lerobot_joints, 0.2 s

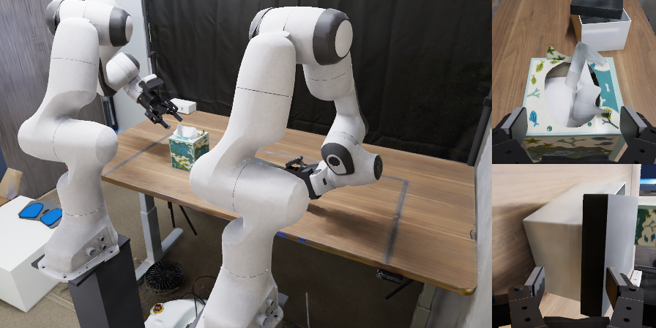R joints -4 20 -11 -140 80 111 66, 453 -174 87, 19 87 -45, 8 44 89, 50. L joints 12 27 17 -110 -53 94 99, 533 322 170, -1 -82 -57, -100 1 1, 74. Camera -606 -544 764, 79 38 -48, 44 -90 0
{"right_j1.pos": -3.9, "right_j2.pos": 19.8, "right_j3.pos": -11.1, "right_j4.pos": -140.1, "right_j5.pos": 79.6, "right_j6.pos": 110.9, "right_j7.pos": 66.0, "right_grip.pos": 59, "left_j1.pos": 11.9, "left_j2.pos": 26.6, "left_j3.pos": 17.0, "left_j4.pos": -109.5, "left_j5.pos": -52.9, "left_j6.pos": 93.6, "left_j7.pos": 98.6, "left_grip.pos": 87}

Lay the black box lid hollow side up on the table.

{"right_j1.pos": -4.8, "right_j2.pos": 20.0, "right_j3.pos": -11.1, "right_j4.pos": -139.5, "right_j5.pos": 79.4, "right_j6.pos": 107.9, "right_j7.pos": 67.0, "right_grip.pos": 59, "left_j1.pos": 12.0, "left_j2.pos": 26.4, "left_j3.pos": 16.9, "left_j4.pos": -109.5, "left_j5.pos": -52.8, "left_j6.pos": 93.5, "left_j7.pos": 98.5, "left_grip.pos": 87}
